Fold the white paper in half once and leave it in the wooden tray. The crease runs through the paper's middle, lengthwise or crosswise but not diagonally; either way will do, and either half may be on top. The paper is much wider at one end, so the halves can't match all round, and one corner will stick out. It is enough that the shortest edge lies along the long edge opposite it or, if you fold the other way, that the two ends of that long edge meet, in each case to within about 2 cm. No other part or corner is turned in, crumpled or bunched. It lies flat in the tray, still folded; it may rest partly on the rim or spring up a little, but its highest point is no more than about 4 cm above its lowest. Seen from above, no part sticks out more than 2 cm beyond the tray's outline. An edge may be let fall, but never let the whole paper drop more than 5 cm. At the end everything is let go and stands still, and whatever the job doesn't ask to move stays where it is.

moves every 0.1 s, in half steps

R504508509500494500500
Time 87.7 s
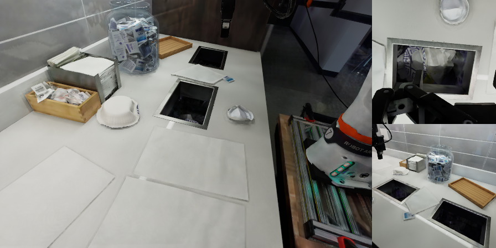C542 R533538394509599491482493402088e631445346

R506516518501488503500
R515542544501472503490
R521564569501460506490
R531588594503446507481
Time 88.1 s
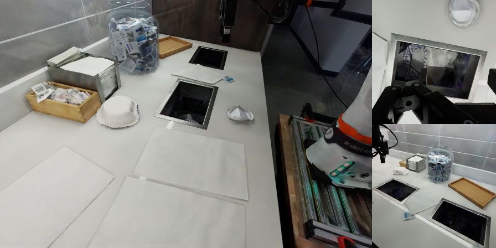C542 R534543399508599492495492400077e629445347

R534602608505438508490
R537606615505432510481
R537606615505430510490
R537604615505430510481
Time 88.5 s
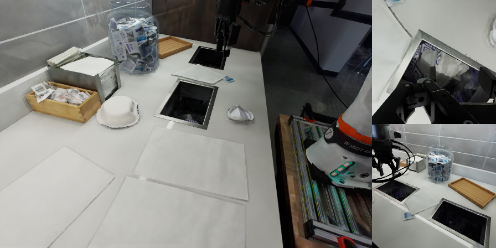C542 R539558415505600495528494404057e624446352

R537604615506430509490
R536600609505432508482
R532596604505434508491
R522582589502444508487
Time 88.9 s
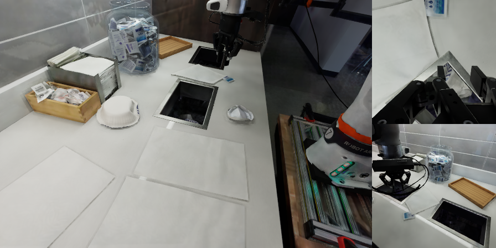C542 R545573430503600498558497419038e616447357

R518570577502452508495
R509550557503464507494
R502532546503474507500
R495514530502484504500
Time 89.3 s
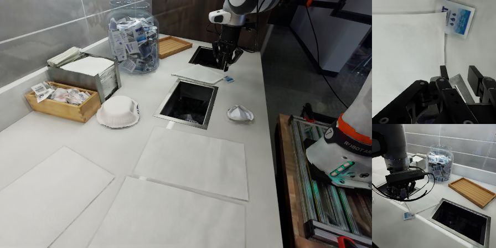C542 R548582437501600499571498430032e609449361

R493502522502492504500
R493496519502496504500
R492494516
R493496515
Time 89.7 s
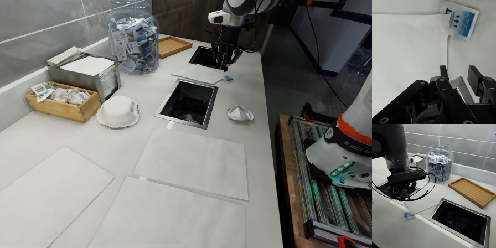C542 R548582438501600499573499431032e608450362

R494496513
R497498512
R499500509
R500500504
